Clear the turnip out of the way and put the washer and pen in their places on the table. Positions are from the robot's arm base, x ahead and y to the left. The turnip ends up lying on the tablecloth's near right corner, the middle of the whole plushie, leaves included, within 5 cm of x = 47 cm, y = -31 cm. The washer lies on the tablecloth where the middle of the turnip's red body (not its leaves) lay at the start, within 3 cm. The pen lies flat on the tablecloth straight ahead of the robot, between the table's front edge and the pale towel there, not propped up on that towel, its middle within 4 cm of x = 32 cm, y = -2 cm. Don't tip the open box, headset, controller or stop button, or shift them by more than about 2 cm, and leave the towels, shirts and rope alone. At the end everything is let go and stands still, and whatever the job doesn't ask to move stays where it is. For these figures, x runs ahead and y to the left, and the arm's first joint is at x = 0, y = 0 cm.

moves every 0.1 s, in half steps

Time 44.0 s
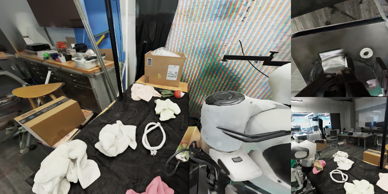C534 R569616276526594479562500578027e608452299

R507494512504500505500
R503496507
hold
hold
hold
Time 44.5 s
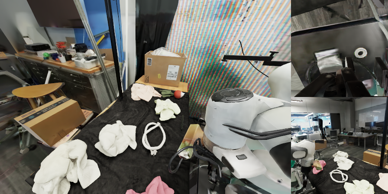C534 R570615278524595481562500578027e611451299

hold
R499504497
R499504497
R499504497
R499504497
R499504497
R499504497
R499504497
hold
R497502498
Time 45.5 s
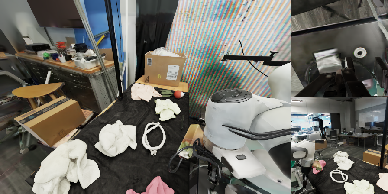C534 R570616278524595481563500578027e611452299

R497500498
hold
hold
hold
hold
R509506497498500496486
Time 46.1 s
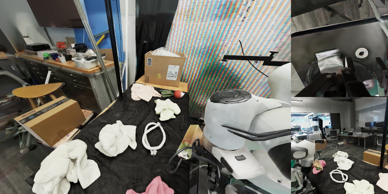C534 R570616277524595481563500578027e610452299

R519512493494500494486
R526520491494500491476
R527522489491498492486
R521518490493498493488
R514518490493496496500
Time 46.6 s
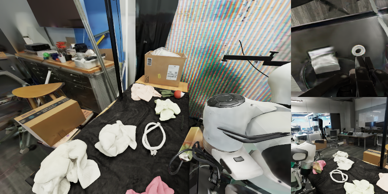C534 R573619277528594479563499578000e606453299

R511518491495498497500
R510516492494498498500
R509518494
R507520493
R506518494
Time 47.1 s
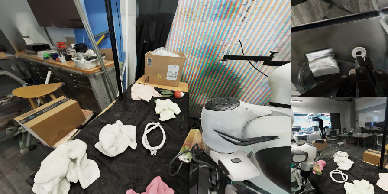C534 R574621276529593477563499577000e602454299

R503512495
R502508494
R501504496
R501502496
hold
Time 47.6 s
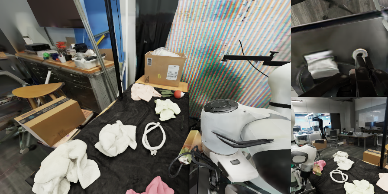C534 R575623276529593477563499578000e600455298

hold
hold
hold
hold
hold
